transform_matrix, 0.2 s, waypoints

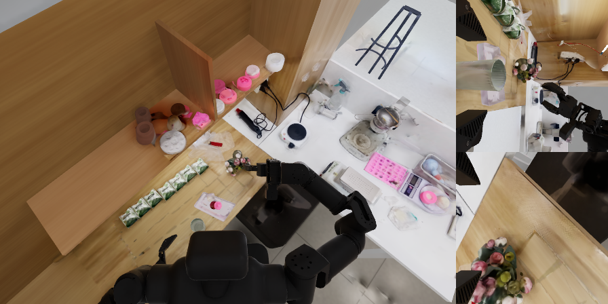R 488 -195 106, 48 9 -87, -3 100 9, 108. L 140 152 110, 81 -57 -16, -58 -82 0, 92. Camera 64 -39 1214, 41 0 -91, -2 -100 -1
right matrix: -0.875 -0.030 0.482 0.488 0.018 0.995 0.094 -0.195 -0.483 0.091 -0.871 0.106; gripper: 0.108
left matrix: 0.132 -0.578 0.805 0.140 -0.090 -0.816 -0.571 0.152 0.987 0.003 -0.160 0.110; gripper: 0.092

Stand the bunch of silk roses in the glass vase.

right matrix: -0.891 -0.016 0.454 0.490 0.024 0.996 0.082 -0.186 -0.454 0.084 -0.887 0.105
left matrix: 0.131 -0.579 0.805 0.140 -0.091 -0.815 -0.572 0.152 0.987 0.001 -0.159 0.110
